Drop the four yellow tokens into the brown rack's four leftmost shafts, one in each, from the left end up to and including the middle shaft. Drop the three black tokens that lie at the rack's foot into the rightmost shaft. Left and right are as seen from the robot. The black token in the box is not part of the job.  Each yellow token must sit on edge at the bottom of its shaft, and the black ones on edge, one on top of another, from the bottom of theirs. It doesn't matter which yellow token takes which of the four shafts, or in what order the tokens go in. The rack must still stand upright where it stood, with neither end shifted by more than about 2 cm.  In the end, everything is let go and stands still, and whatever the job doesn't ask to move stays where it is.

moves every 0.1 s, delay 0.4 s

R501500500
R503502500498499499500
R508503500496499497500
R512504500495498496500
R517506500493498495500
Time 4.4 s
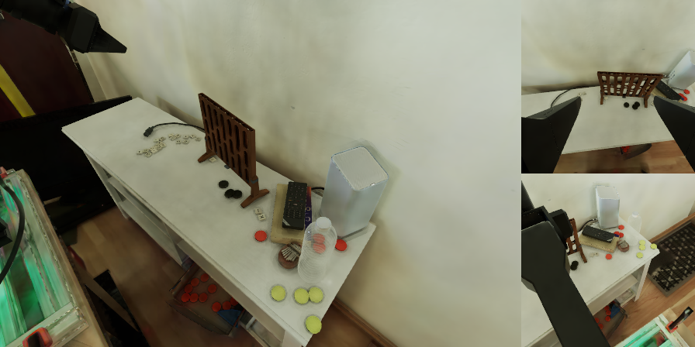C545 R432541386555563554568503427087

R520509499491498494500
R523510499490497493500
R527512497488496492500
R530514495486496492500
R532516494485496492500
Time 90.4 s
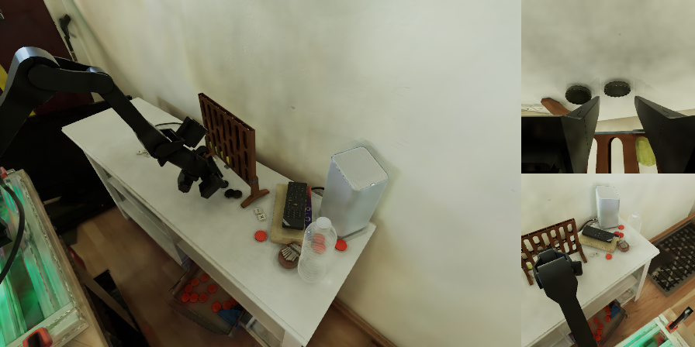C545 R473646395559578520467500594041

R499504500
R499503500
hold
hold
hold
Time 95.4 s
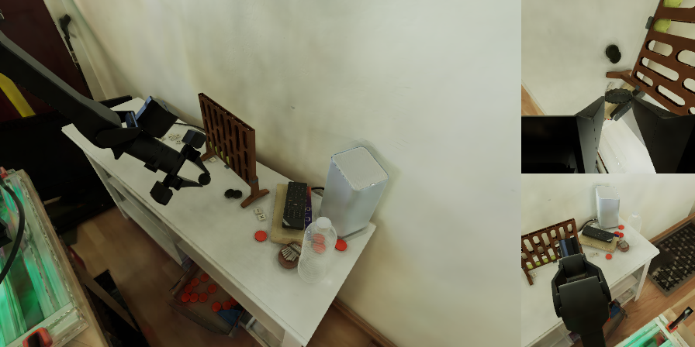C545 R466618369562577517556442559029

R501499499522526506500
R500500500507509502500
hold
hold
hold
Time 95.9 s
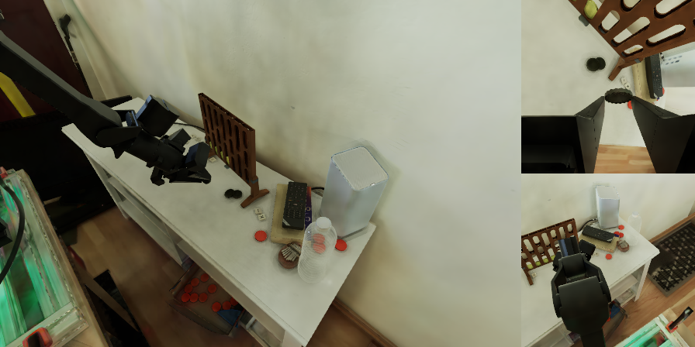C545 R466617369562577517577445467029

hold
R503497502503501501500
R512489509509504501500
R523477516517508502500
R531465522524511504500
R534456524528511505500
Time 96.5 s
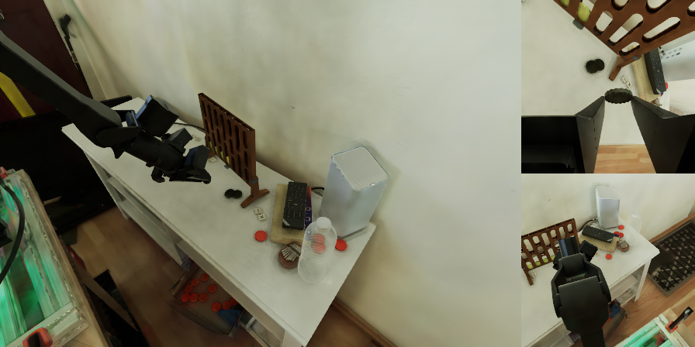C545 R466617369562577517576447462029

R534450523530511506500
R531448519529511507500
R526451515526509508500
R519460510520507506500
R511475506512504504500
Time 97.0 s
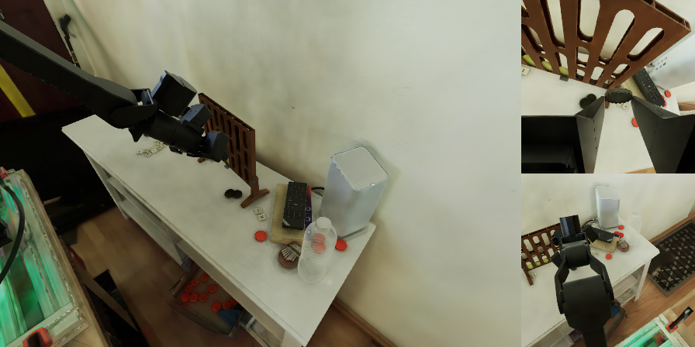C545 R480602378562571533570469435029

R505489502505502501500
R500499501
hold
hold
hold
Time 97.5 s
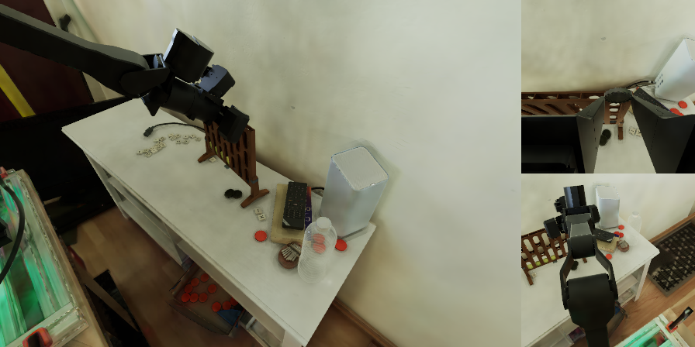C545 R490583383562562548561500421029

hold
R502500502
R503501503
R504502502
R503502502500499501500
R504502502
R503502503
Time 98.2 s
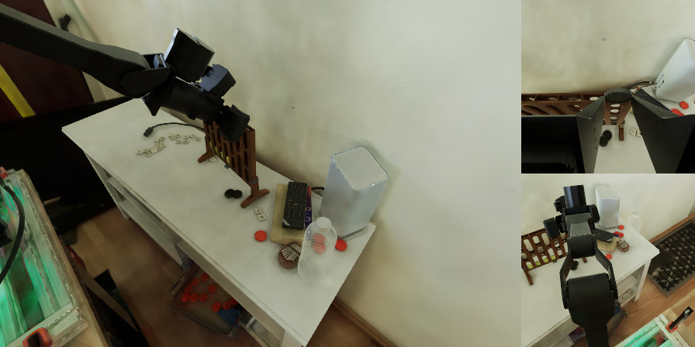C545 R490583384562562548561500421029

R503503502
R503503502
R502503501
R501504500
R500505500
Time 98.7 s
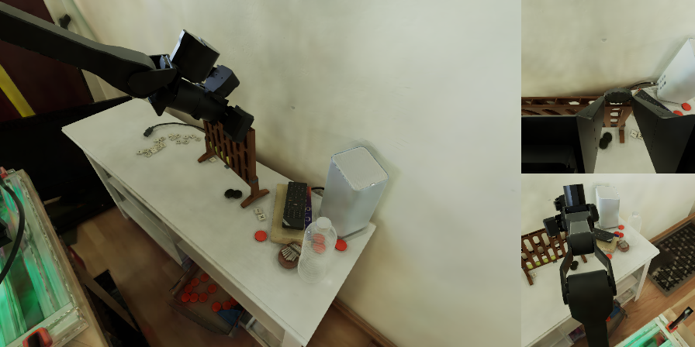C545 R492584385561562549561501421029

R500506500
R500503500
R500502499
R499502500
hold
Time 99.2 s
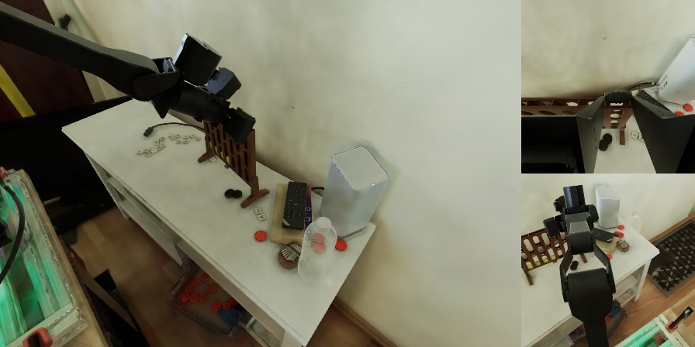C545 R493586385562562549562501421029

hold
hold
R500501500500500500514
R500499500500500500513
R500500500500500500508
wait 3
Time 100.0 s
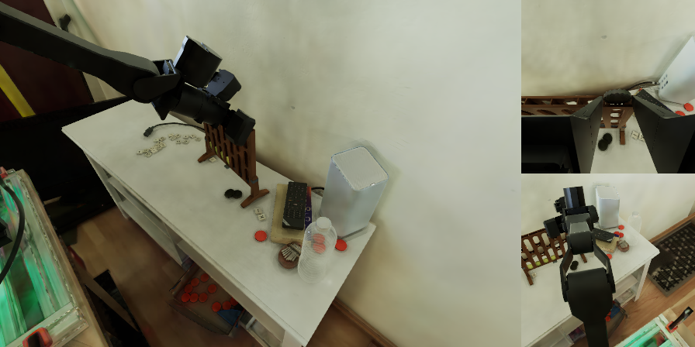C545 R493586385561562549562501421040

hold
hold
R496492498
R492485496
R482479491496497497500
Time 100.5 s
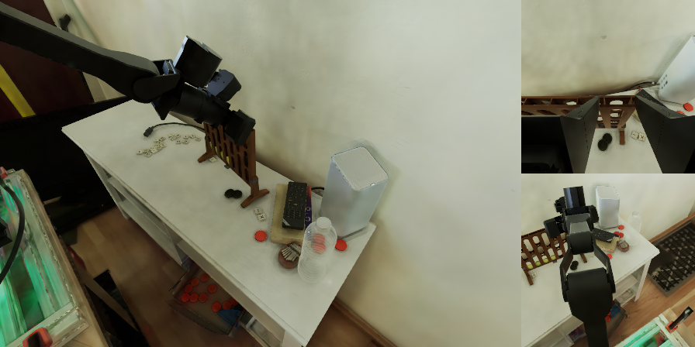C545 R493586385562562549561501421042

R474477487491494494500
R464474481487492493500
R459471479485491492500
R474482487475480483500
R491494496467469476500
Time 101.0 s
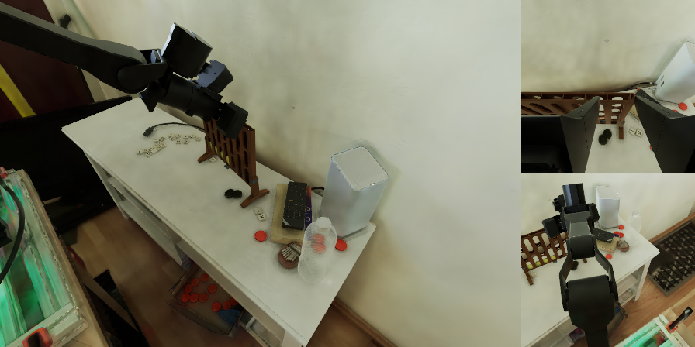C545 R488580383562562548564497423042

R500500500462463472500
R501499500463463472500
R500500500463463473500
R500501499463464473500
R500500500478478484500
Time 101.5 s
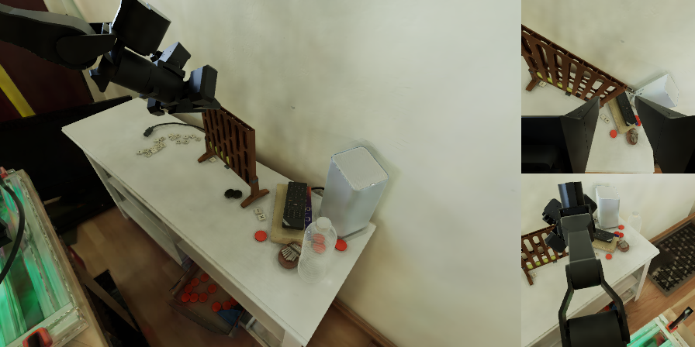C545 R476571377563564544578451460042

R500500501492493495500
hold
hold
hold
hold
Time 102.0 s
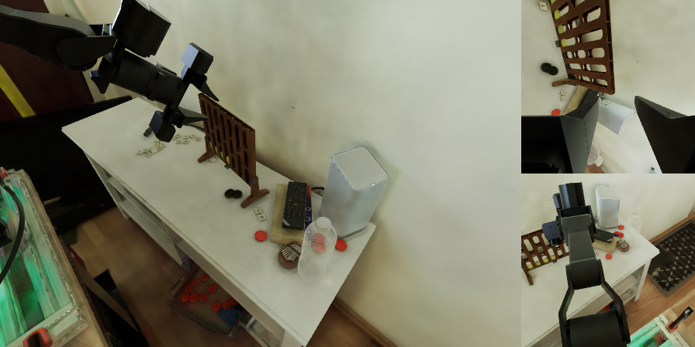C545 R476572377563564544555423533042

hold
R500503500499499499500
R502509502496497498500
R505520504491495496500
R507531506486494495500
R507539508483492493500
R507546508479490493500
